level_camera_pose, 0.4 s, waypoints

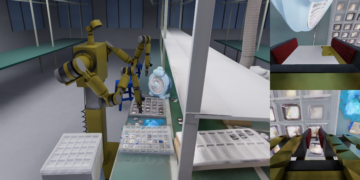R 47 726 1491, 17 99 3, -11 5 -99, 20. L 116 543 1920, -2 100 0, -12 0 -99, 83. Camera 761, 0 34 94, 100 0 0
R512682623517599503489505401020 L529636730498600500488500401083

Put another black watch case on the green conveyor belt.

R512680623517599503489505401029
